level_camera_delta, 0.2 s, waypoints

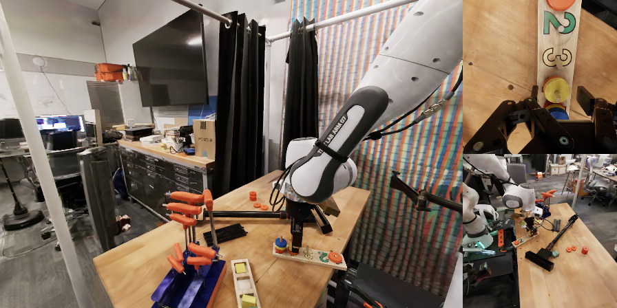R 196 431 516, 1 100 0, -28 0 -96, 50. Camera 474, -1 24 97, 100 2 0

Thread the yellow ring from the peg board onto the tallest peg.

R497505503500500501499
